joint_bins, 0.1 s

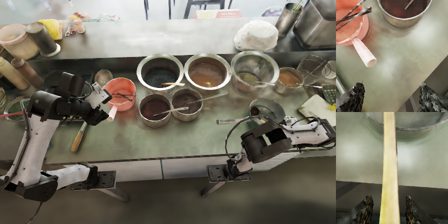R joints -80 82 65 -71 -21 -83, 104 -559 135, 36 2 -93, 5 -100 0, 34. L joints -23 67 91 -87 9 25, 200 222 305, 37 -32 -87, -75 -65 -8, 56. Camera -193 -22 959, 50 -3 -87, -6 -100 0

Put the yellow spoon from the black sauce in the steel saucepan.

127 128 133 123 128 127 96 128 128 128 128 128 128 151
